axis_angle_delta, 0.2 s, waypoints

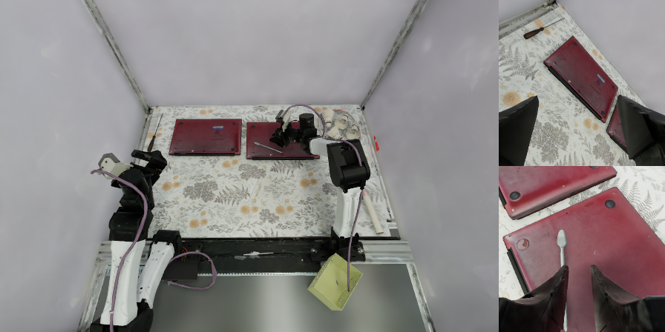R 491 -83 83, 46 82 -35, 87 -49 1, 24. L 220 344 314, 90 38 -22, 43 -66 61, 87. Camera -185 6 982, 50 2 -86, 0 -100 -2

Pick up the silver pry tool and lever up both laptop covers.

right position: -1.7 1.1 -1.9; rotation: 0.08 0.23 0.97 4.1; gripper: 2.4
left position: 0.0 0.0 0.0
